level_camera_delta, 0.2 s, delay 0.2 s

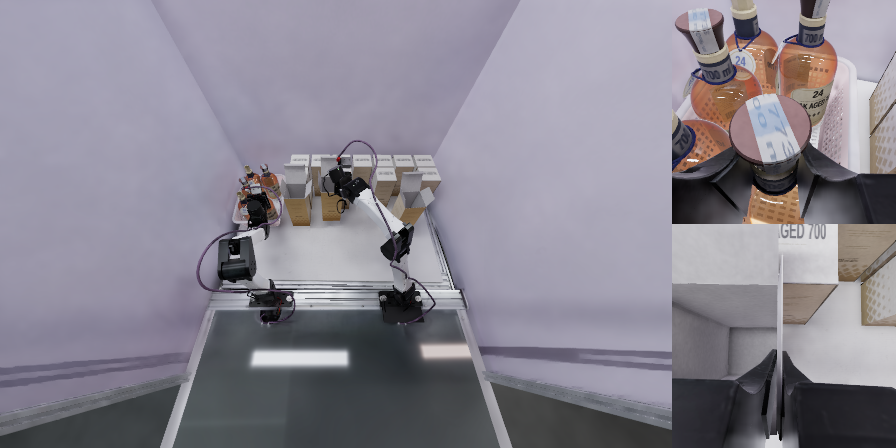R 37 679 625, 1 56 83, 100 -1 -1, 3. L -381 757 632, -27 3 96, 96 0 27, 32. Camera 956, 1 85 53, 100 -1 0

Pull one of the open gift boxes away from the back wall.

R498503504499500499499 L500500500500500500468
